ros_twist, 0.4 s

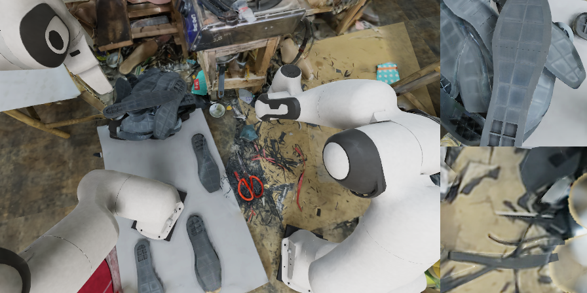R 552 -27 106, 2 0 -100, 89 -46 1, 78. L 294 523 445, 0 0 -100, -62 -79 0, 77. Camera 41 66 922, 30 10 -95, 30 -95 0

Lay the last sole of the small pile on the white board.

right_twist: {linear: {x: 0.111, y: -0.089, z: -0.014}, angular: {x: -0.01, y: 0.01, z: 0.16}}
right_gripper: {position: 0.078}
left_twist: {linear: {x: 0.000, y: 0.000, z: 0.000}, angular: {x: 0.00, y: 0.00, z: 0.00}}
left_gripper: {position: 0.078}
